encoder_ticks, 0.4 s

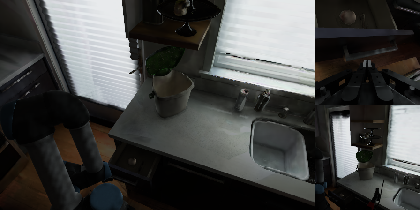R joints -128 -58 158 -177 -133 63, 160 146 -47, 44 -55 -71, -24 -83 50, 1. Camera -204 -311 1029, 65 30 -70, 42 -91 0
589,1386,3848,29,530,2767,1

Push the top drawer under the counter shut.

561,1580,3816,-150,473,2760,0
